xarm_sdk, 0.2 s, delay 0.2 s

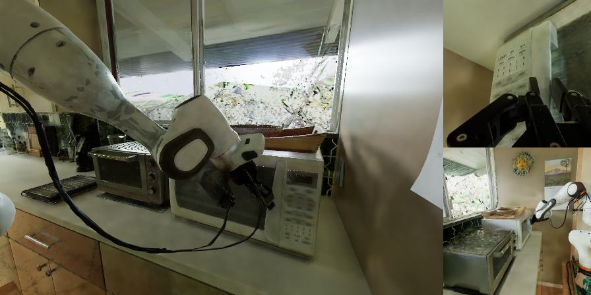R 497 -479 178, 47 -40 -78, 63 77 -1, 22. Camera 31 -590 422, 86 47 -18, 48 -88 0
arm.set_servo_cartesian([497.0, -478.8, 178.2, -178.9, 38.3, 141.3])
arm.set_gripper_position(208)

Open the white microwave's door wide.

arm.set_servo_cartesian([508.1, -484.2, 174.4, -180.6, 38.0, 140.8])
arm.set_gripper_position(182)
